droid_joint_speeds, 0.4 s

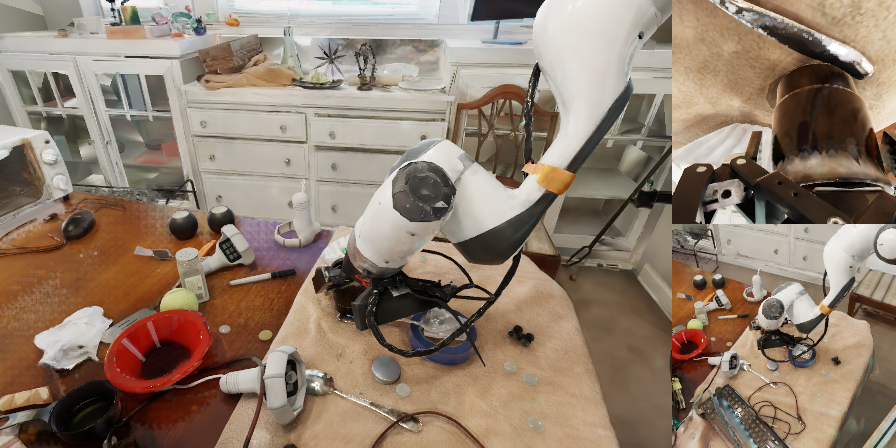R joints -25 38 35 -116 -94 139 118, 650 45 49, 45 -35 -82, 62 79 0, 84. Camera 383 528 511, 44 -73 -52, -85 -52 0

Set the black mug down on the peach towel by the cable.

[0.01, 0.02, 0.00, 0.02, 0.00, 0.00, 0.00, 0.47]
